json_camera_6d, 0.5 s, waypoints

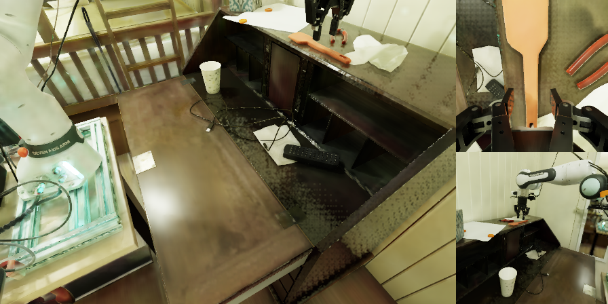R 262 -320 603, 11 70 71, 91 -36 21, 51. Camera 534, -7 -69 -72
{"arm": {"position": [0.262, -0.320, 0.603], "rotation": [-0.399, -0.621, 0.675, 0.910, -0.358, 0.209], "gripper": 0.051}}

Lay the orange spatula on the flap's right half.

{"arm": {"position": [0.264, -0.300, 0.622], "rotation": [-0.399, -0.619, 0.676, 0.910, -0.357, 0.210], "gripper": 0.050}}
